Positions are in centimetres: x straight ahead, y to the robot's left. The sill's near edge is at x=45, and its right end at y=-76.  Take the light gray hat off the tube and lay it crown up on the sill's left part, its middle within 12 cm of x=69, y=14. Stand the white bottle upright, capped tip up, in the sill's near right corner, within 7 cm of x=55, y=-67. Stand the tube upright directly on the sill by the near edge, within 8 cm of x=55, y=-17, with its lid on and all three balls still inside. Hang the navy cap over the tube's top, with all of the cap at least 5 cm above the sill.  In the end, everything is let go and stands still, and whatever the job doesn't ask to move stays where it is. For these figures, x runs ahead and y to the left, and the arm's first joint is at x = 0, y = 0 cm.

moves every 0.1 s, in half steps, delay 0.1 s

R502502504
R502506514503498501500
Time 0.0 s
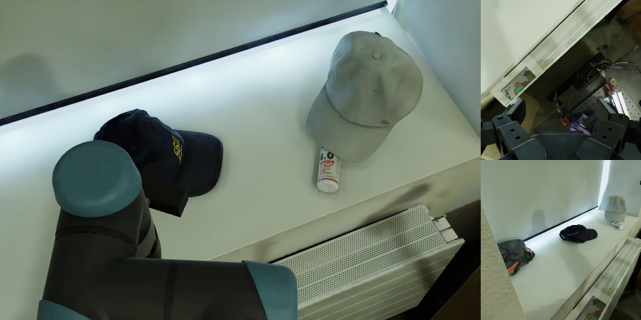C559 R468696324502600500595498468085

R505514531504494505500
R510522546507490506500
R517532561510488507500
R523540573512486508500
R528546584515484509500
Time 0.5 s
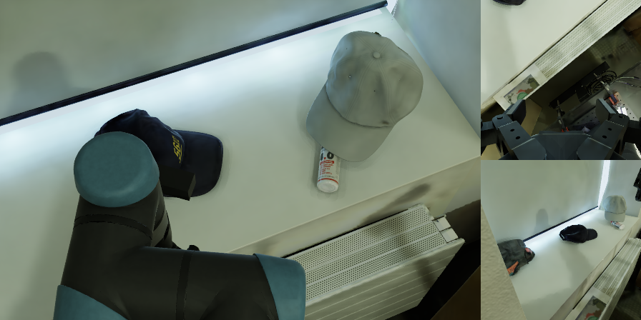C559 R471700335498600507597504475085

R535550590517480508500
R543554595520478506500
R553558597523476503500
R562560597525474502500
R569562594528472498500
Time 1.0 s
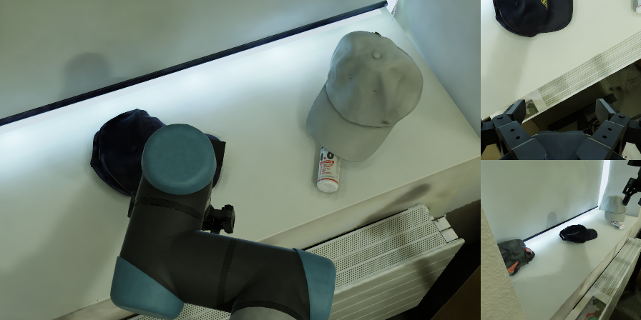C559 R482712359491596526599510496085

R576562588530472497500
R581562580531472495500
R585558571531472490500
R590556562531470486500
R592552552533470481500
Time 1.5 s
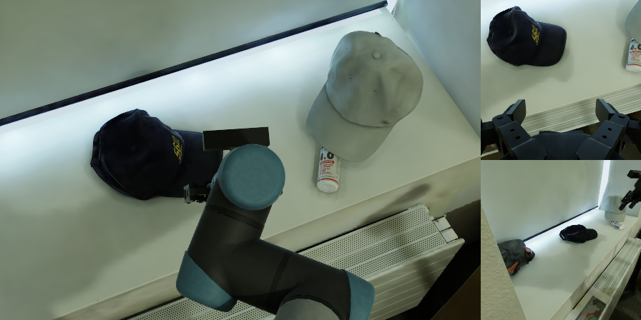C559 R499722376490589545598503518085

R591548540532472479500
R588544528531474477500
R583540519529476476500
R580536512527476472500
R574532503524478471500
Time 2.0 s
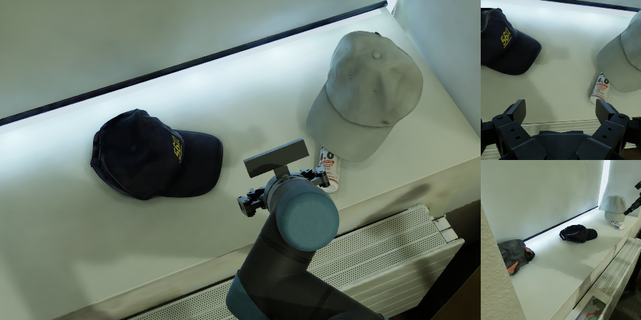C559 R520731384495576565590475536085

R566526496524480471500
R559522490521482473500
R550518488519484474500
R543516487515486475500
R533514485512490479500
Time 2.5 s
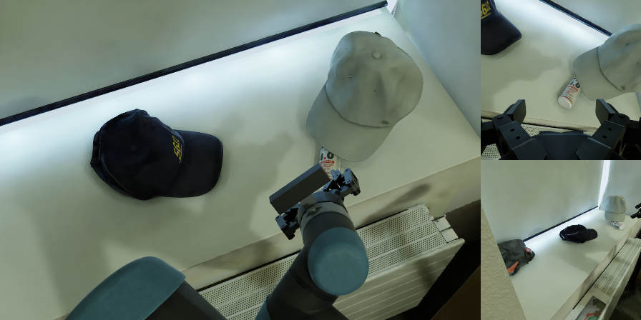C559 R533734382501565576576450541085

R526512486510492482500
R518510487505494487500
R511508491503496492500
R504506494
R500506496
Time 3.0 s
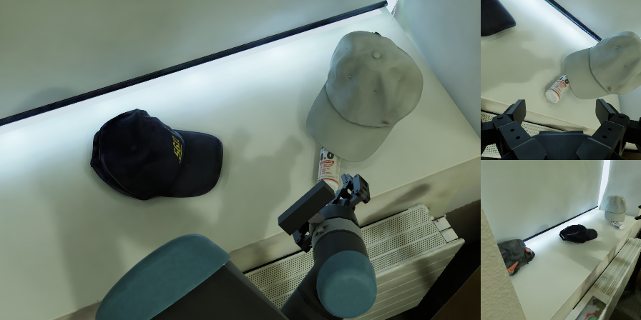C559 R536735381503561579570442542085

R498504496
R498504496
R499504498
hold
R504502505501500497500
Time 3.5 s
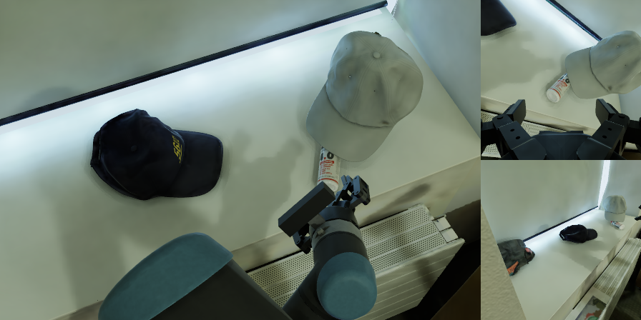C559 R536736381503561579571443542085

R520502519506496489500
R542504538512490477500
R563510555515486465500
R575518563518484457500
R577530563521482449500
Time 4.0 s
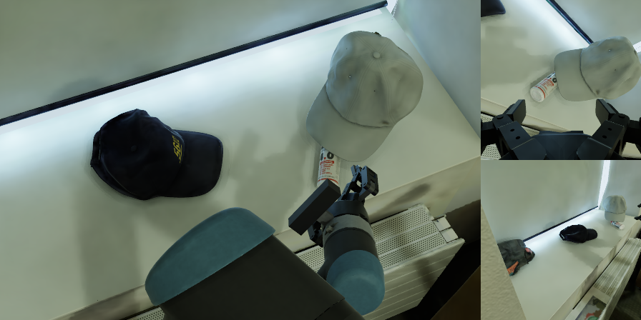C559 R546737389508554584555428541085

R576540560521482444500
R567548551521482444500
R557550542518486448500
R542550529514488454500
R531542519512492464500
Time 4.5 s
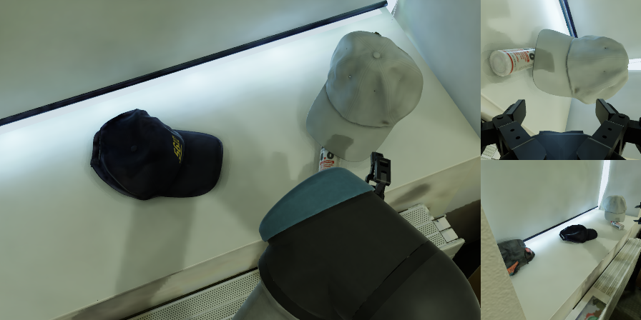C559 R560747400515535592516407533085

R518530510507496477500
R509514505504498489500
R503504503
hold
hold
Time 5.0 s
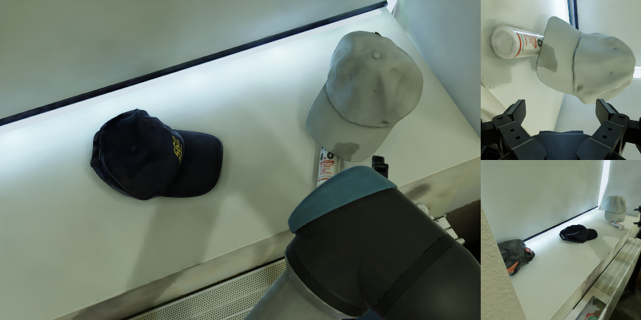C559 R562751401517531594506405530085

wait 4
R500506515
R503522554
R498542602
R490554632
R480552628
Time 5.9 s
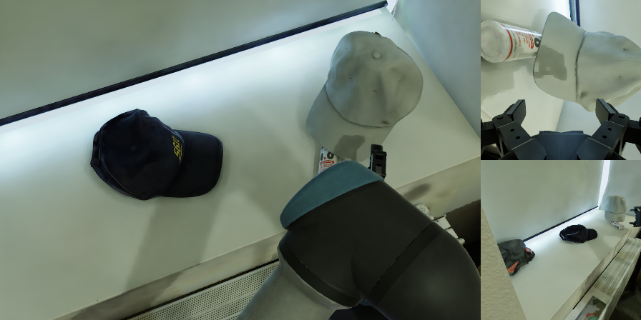C559 R562758418517531594505405530085

R480538595
R486520546
R493506514
hold
hold
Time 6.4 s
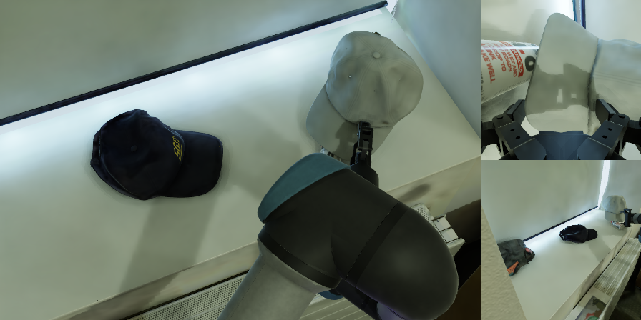C559 R560761427517531594505405530085

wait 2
R496490491506502499500
R494482483511502499500
R495476476514502498500
R498476477514500498500
R497476475516500497500
R496480478514500498500
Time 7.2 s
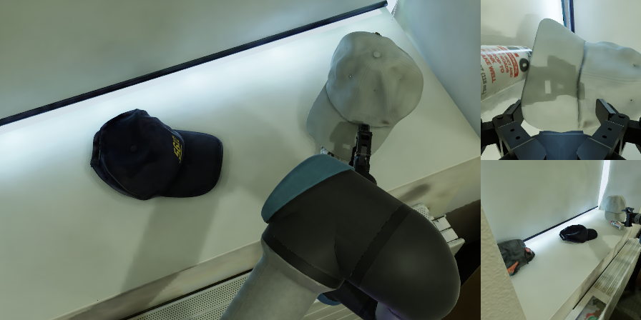C559 R559756423518521596504402520085

R497480479513500499500
R500478480512500497500
R501474478513500499500
R499472478513500499500
R499472478513500499500
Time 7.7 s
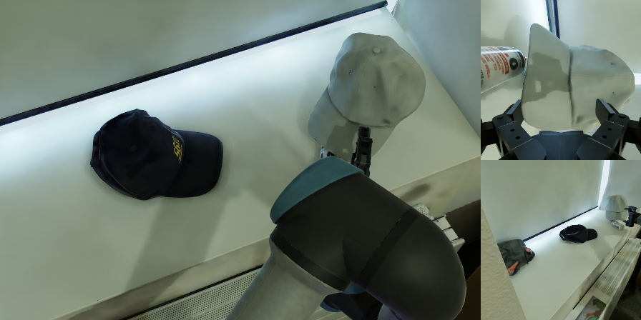C559 R558751419518511598502401510085

R499472478512500497500
R499474478512500497500
R500484487506500499500
R502492495
R504498498
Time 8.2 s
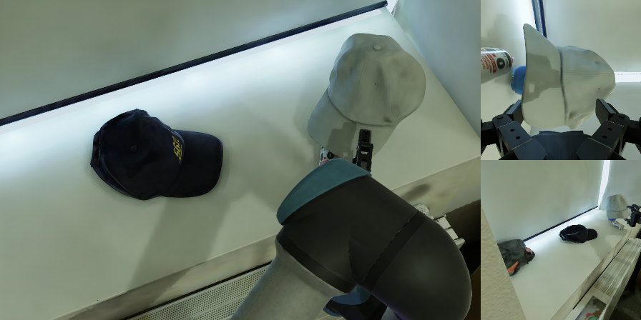C559 R557747416518504598501400504085

R503498497
R503498497
R504498498
hold
hold
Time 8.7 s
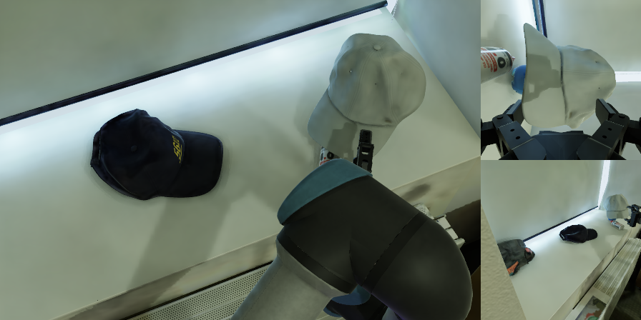C559 R557747416518504598501400504085

R499488494506500499460
R499476487510500498460
R496470482514500498460
R496472482514500496460
R498478486512500497460
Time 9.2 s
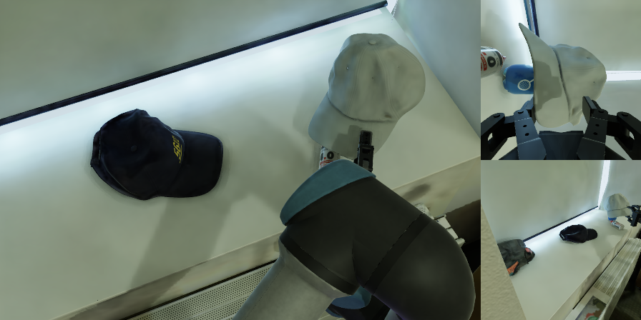C559 R557742413518496598500400496043

R498478486510500498460
R498478486511500499471
R496474482513500499486
R496474482514500498493
R498482486511500499494
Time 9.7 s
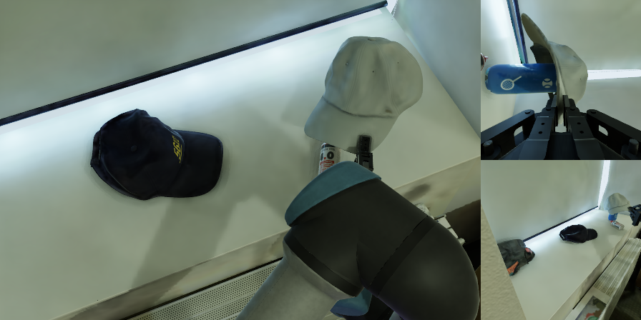C559 R556736409518487598497401487005

R499492494504500500495
hold
hold
hold
hold
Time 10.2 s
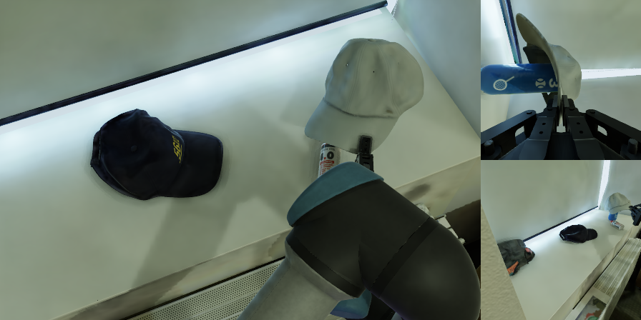C559 R556735409518485597497401485004

R499482503500502500496
R495434513502508499496
R488372521502516499496
R474326521502522499496
R462316509500522500496
R459338497500520500496
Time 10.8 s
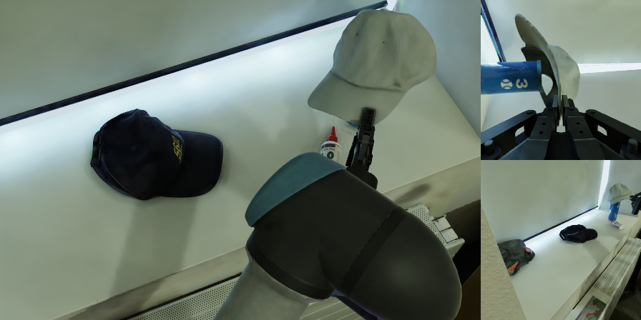C559 R553709412529484594496401485004

R467390491500514500496
R481446493499506498496
R491486500
R496498502
hold
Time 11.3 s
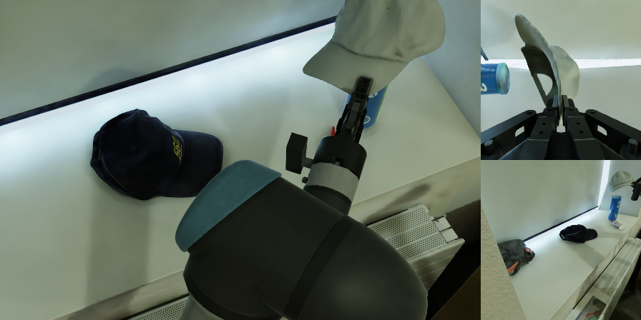C559 R549695411534485593495401486004

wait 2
R490500502501500502496
R467506509501498506496
R431514516501496511496
R392524523500494515496
R358532526500492520496
R327540520499492522496
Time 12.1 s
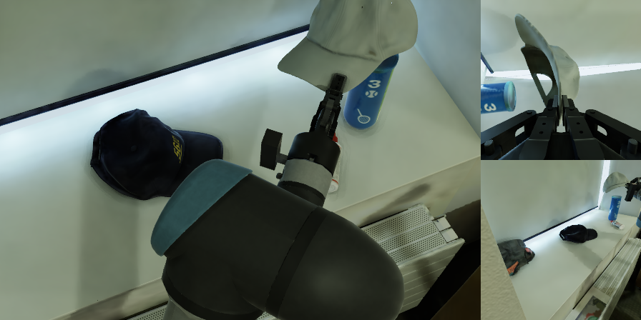C559 R533698414533487594503401485004

R300548510498490525496
R279554493496490526496
R267558472495488528496
R261558449495488527496
R262560427494488525496
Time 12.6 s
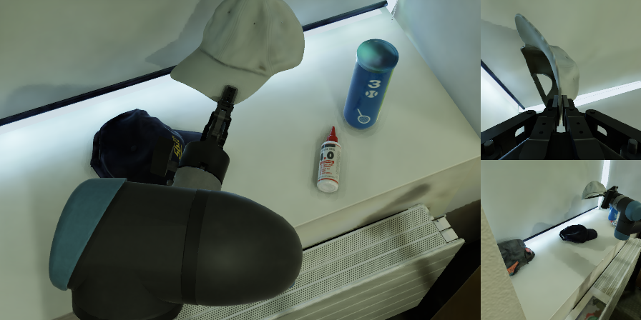C559 R479710410526495596526404489004

R267558404493490523496
R282558384492490521496
R301554369493490519496
R327548362494490516496
R351542357495492513496
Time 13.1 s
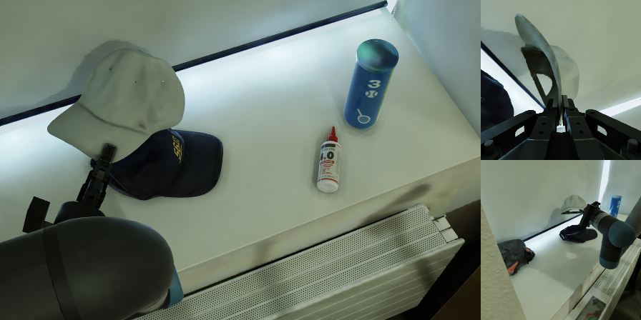C559 R437720386520503598539408495004

R375536362496494511496
R402532373497494508496
R425524394497494508496
R449518418498496505496
R470512448
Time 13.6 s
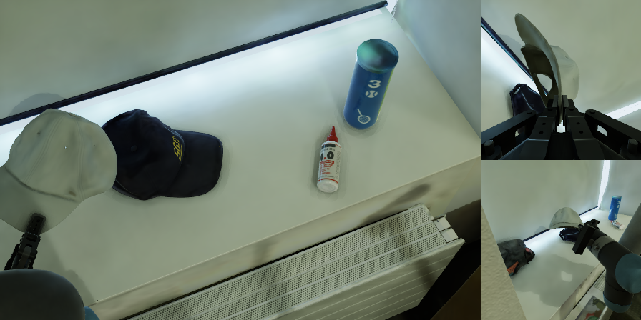C559 R415726359515506599546411499004

R487508477
R498504495
hold
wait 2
R482530504499498503496
R450592510498496505496
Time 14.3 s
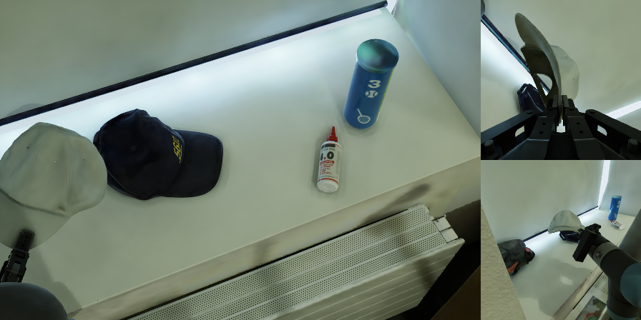C559 R414727357515507599546411499004

R424650513499494507496
R434648506499494507496
R467584500
R490524498
hold
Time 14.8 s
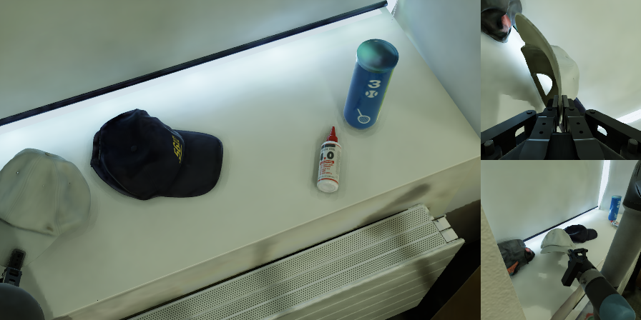C559 R403750358511508599550413501004

hold
hold
R497498499500500500540
R497498499500500500540
R500498500500500500540
R500500500501500502540
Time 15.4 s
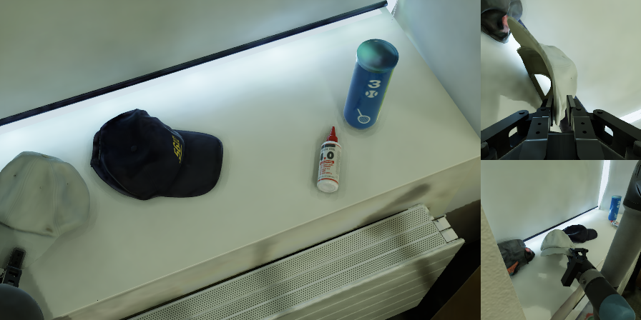C559 R403750358511508599550413502034

R500500500500500500540
R500500500500500500540
R500500500499500498533
R500500500500500500521
R500502500500500500509
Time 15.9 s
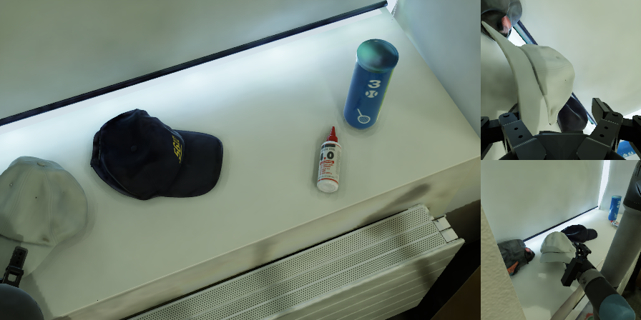C559 R403750358511508599550413502085

R502500499
hold
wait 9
R497506503495498494500
R492520506484494479500
R490540507467490462500
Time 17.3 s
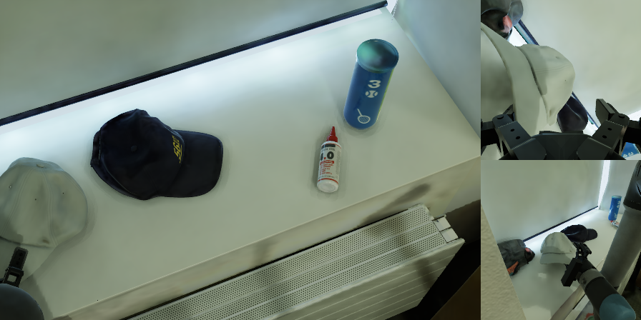C559 R402751358510511599546411505085

R494556501458486451500
R501560493457486454500
R505546491469490466500
R504522494484496483500
R502504499496498495500
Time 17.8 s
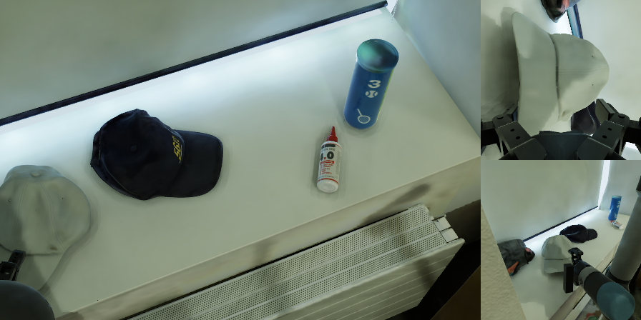C559 R402762357509534594517407533085

hold
hold
hold
hold
R502482479
R510442430
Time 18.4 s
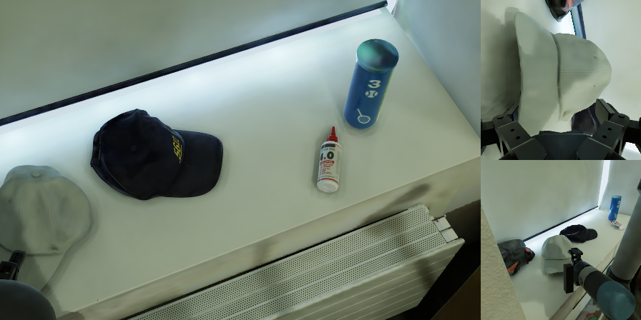C559 R402761357508534594517407533085

R527396367
R551370327
R564378332
R555416380
R528460441
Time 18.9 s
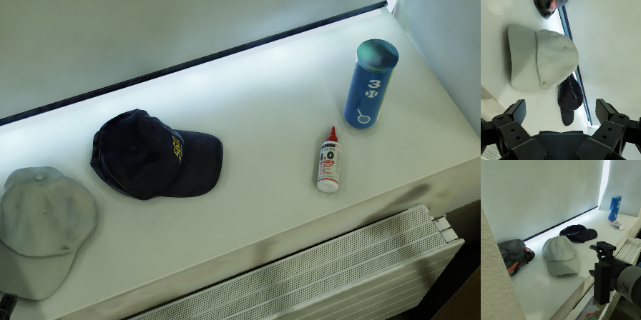C559 R412738326508534594517407533085

R506490484
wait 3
R499502503501502502500
R501506522498504505500
R502510547497508512500
R507516578494512520500
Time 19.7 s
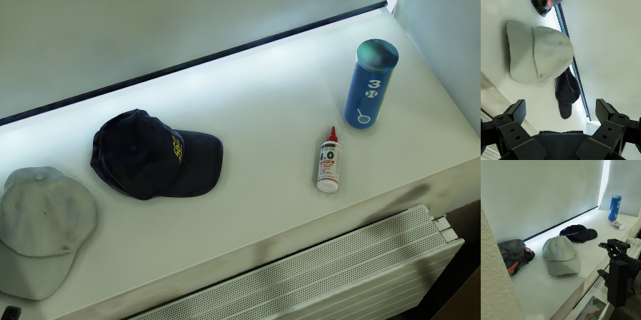C559 R414737327509536593520408533085

R514518603495518527500
R528522628493522532500
R541522651492524536500
R558522669495526542500
R579518682497530546500
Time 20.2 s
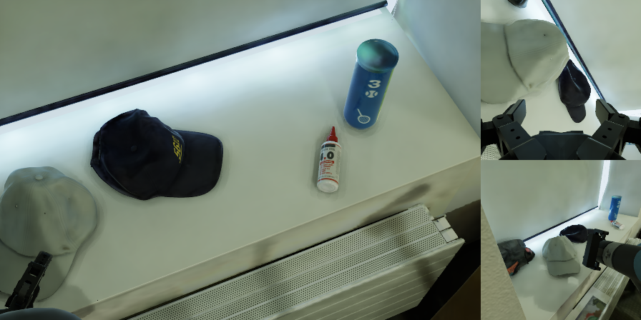C559 R422742360514544589551420531085

R605516692500532548500
R632510697504532551500
R658504696506532552500
R682496687510534550500
R710490674512534550500
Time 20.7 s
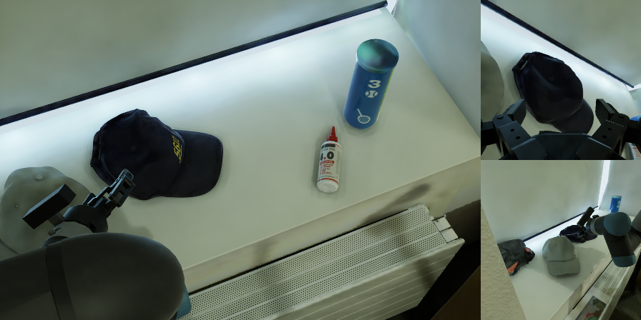C559 R450743399518547587581443514085

R730486656515534548500
R747482635516530545500
R753478611517530543500
R757476585517526538500
R749474560518526536500
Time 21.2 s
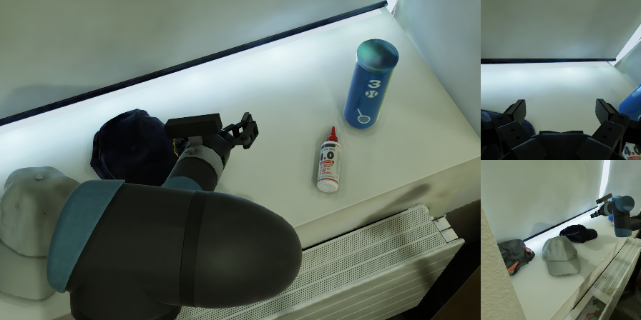C559 R504738428523543587596475487085

R734474536518522529500
R713474519518520525500
R684478504516516521500
R652482496513514518500
R615488491510510513500
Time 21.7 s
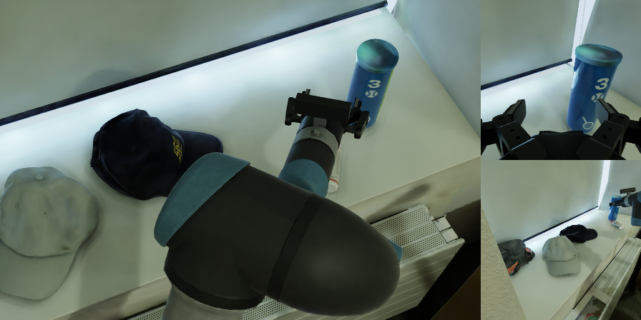C559 R549732432528536589596497471085

R572492493505506506500
R531500497
R509502500
hold
hold
